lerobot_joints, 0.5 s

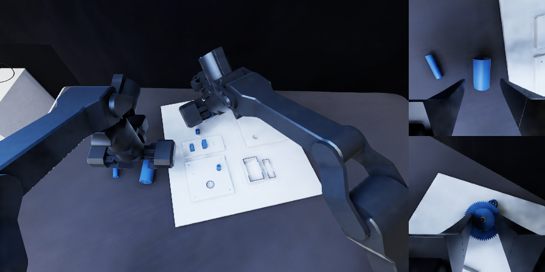R joints 34 142 123 -33 0 1, 518 103 59, 52 35 -78, 56 -83 -1, 29. L joints 1 101 73 -60 0 0, 320 256 61, 3 0 -100, 2 -100 0, 53. Camera 118 70 538, 52 6 -85, 5 -100 -4
{"right_j1.pos": 33.9, "right_j2.pos": 141.7, "right_j3.pos": 123.0, "right_j4.pos": -32.8, "right_j5.pos": -0.1, "right_j6.pos": 0.6, "right_grip.pos": 34, "left_j1.pos": 0.7, "left_j2.pos": 100.8, "left_j3.pos": 72.8, "left_j4.pos": -60.3, "left_j5.pos": -0.3, "left_j6.pos": -0.2, "left_grip.pos": 61}

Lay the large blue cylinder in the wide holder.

{"right_j1.pos": 33.9, "right_j2.pos": 141.3, "right_j3.pos": 120.3, "right_j4.pos": -30.2, "right_j5.pos": 0.0, "right_j6.pos": 0.4, "right_grip.pos": 21, "left_j1.pos": 0.7, "left_j2.pos": 101.3, "left_j3.pos": 72.0, "left_j4.pos": -59.0, "left_j5.pos": -0.5, "left_j6.pos": -0.3, "left_grip.pos": 61}
